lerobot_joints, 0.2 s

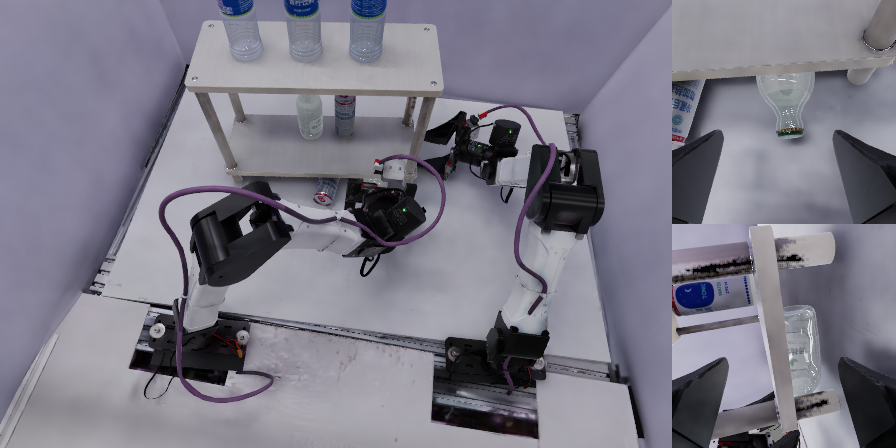R joints -2 131 72 30 -61 66, 479 -157 67, 45 86 -23, -12 -19 -97, 88. L joints -64 116 70 2 -55 -36, 327 -43 68, 92 3 -39, 1 -100 -5, 88. Camera -138 25 828, 46 2 -89, 8 -100 2
{"right_j1.pos": -1.9, "right_j2.pos": 130.8, "right_j3.pos": 72.0, "right_j4.pos": 30.0, "right_j5.pos": -61.4, "right_j6.pos": 65.5, "right_grip.pos": 100, "left_j1.pos": -63.6, "left_j2.pos": 115.7, "left_j3.pos": 69.5, "left_j4.pos": 1.7, "left_j5.pos": -55.3, "left_j6.pos": -36.4, "left_grip.pos": 100}

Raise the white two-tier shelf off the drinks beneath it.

{"right_j1.pos": 0.3, "right_j2.pos": 133.5, "right_j3.pos": 77.5, "right_j4.pos": 29.0, "right_j5.pos": -65.2, "right_j6.pos": 66.0, "right_grip.pos": 100, "left_j1.pos": -62.5, "left_j2.pos": 118.0, "left_j3.pos": 72.7, "left_j4.pos": 3.5, "left_j5.pos": -58.1, "left_j6.pos": -36.6, "left_grip.pos": 100}
